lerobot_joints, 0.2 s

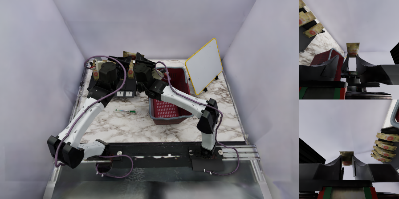R joints 57 110 105 -4 60 109, 410 85 388, 99 -6 -10, -8 20 -98, 31. L joints -26 70 70 -10 -18 -78, 380 143 384, 98 -13 -16, 12 -28 95, 60. Camera -170 39 957, 50 -1 -87, -1 -100 0
{"right_j1.pos": 57.2, "right_j2.pos": 110.3, "right_j3.pos": 105.2, "right_j4.pos": -3.7, "right_j5.pos": 60.3, "right_j6.pos": 108.7, "right_grip.pos": 35, "left_j1.pos": -26.1, "left_j2.pos": 69.6, "left_j3.pos": 70.3, "left_j4.pos": -10.4, "left_j5.pos": -18.1, "left_j6.pos": -78.4, "left_grip.pos": 68}

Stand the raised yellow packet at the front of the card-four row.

{"right_j1.pos": 57.0, "right_j2.pos": 110.3, "right_j3.pos": 104.9, "right_j4.pos": -2.6, "right_j5.pos": 60.4, "right_j6.pos": 109.5, "right_grip.pos": 29, "left_j1.pos": -26.6, "left_j2.pos": 69.2, "left_j3.pos": 70.9, "left_j4.pos": -8.1, "left_j5.pos": -18.6, "left_j6.pos": -79.0, "left_grip.pos": 68}
